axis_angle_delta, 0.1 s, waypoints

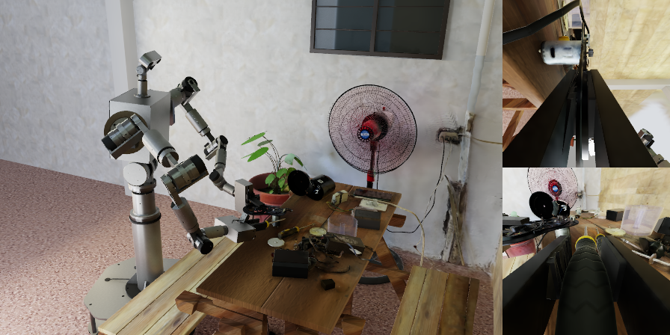R 477 -288 75, 70 70 -17, 71 -71 0, 30. L 464 -104 65, 67 -74 1, -1 0 100, 6. Camera 617 -1835 875, -10 93 -34, 99 11 0

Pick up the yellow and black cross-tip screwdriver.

right position: 1.7 -1.4 5.4; rotation: -0.52 0.34 0.78 2.1; gripper: 0.0
left position: 0.1 0.0 0.0; rotation: 0.36 0.56 -0.75 0.6; gripper: 0.0
